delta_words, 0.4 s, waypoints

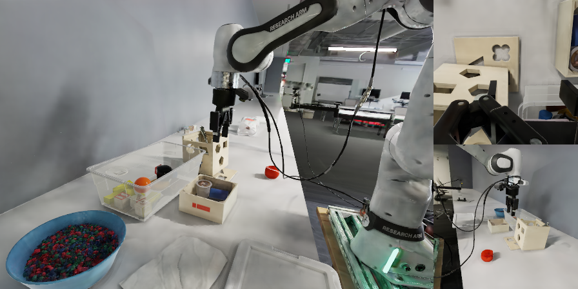R 29 190 704, 1 100 2, -40 3 -92, 72. Camera 362, 2 29 96, 100 -8 0

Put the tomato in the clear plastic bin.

R right 158 down 48 away 56 tipnear 1 ccw 1 tipleft 1 open 5
